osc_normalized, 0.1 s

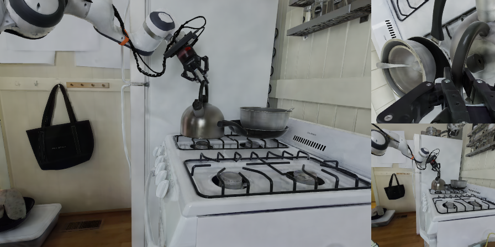R 701 -340 273, 9 -59 -80, -12 79 -60, 19. Camera -108 -661 251, 88 44 -17, 45 -89 4

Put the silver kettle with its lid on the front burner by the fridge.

[0.002, -0.003, -0.003, -0.002, -0.003, 0.003, -0.17]
